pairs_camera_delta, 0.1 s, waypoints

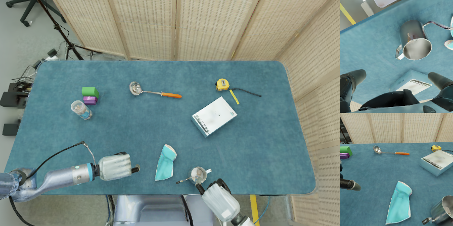R 156 267 665, 13 -8 99, -91 -40 8, 89, tips -9 78 128, -26 156 135, -26 77 91, -40 74 78, -56 68 70. L -180 210 718, -3 28 96, 100 -5 4, 88, tips -1 74 131, 12 156 140, 25 76 97, 36 77 77, 51 74 68. Camera 869, 1 -36 -93

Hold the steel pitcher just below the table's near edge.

done
